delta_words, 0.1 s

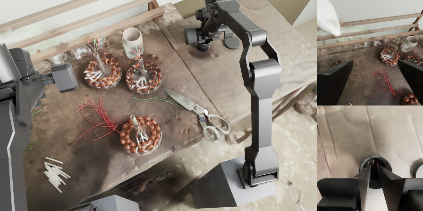R 181 727 636, -8 93 35, 98 1 21, 15. L -297 476 303, -22 63 74, 96 1 28, 86. Camera 763, 0 91 42, 100 0 0

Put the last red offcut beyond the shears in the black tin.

R up 1 open 1 L right 0 tipaway 0
